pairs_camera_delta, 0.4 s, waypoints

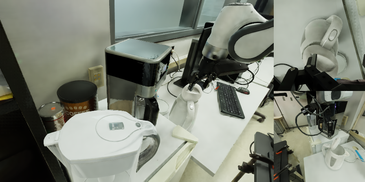R 279 -12 669, -10 76 64, -93 15 -32, 80. Camera 650, 7 -83 -55

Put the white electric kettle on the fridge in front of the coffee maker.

position x=-3 y=+64 z=+31 rotation rx=+3.5 ry=+23.2 rz=+17.0 grip=+1
